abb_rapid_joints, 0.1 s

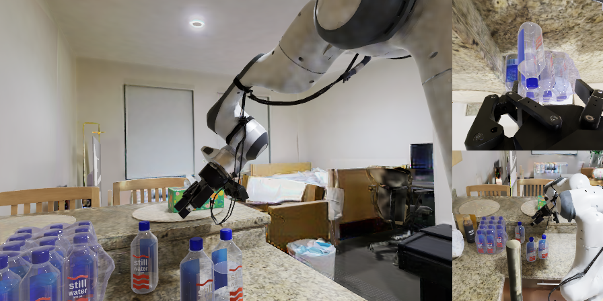R joints 5 9 -20 -115 60 117 -112, 629 18 201, 31 67 -67, -90 43 0, 87. Camera 37 403 360, 72 -70 1, -70 -72 -2
MoveAbsJ [5.2,9.4,-19.6,-115.4,60.2,117.0,-111.6], vmax, fine, tool0;
g_MoveTo 87.3;

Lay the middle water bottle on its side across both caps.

MoveAbsJ [4.3,14.3,-19.6,-112.1,62.8,115.4,-114.5], vmax, fine, tool0;
g_MoveTo 87.9;
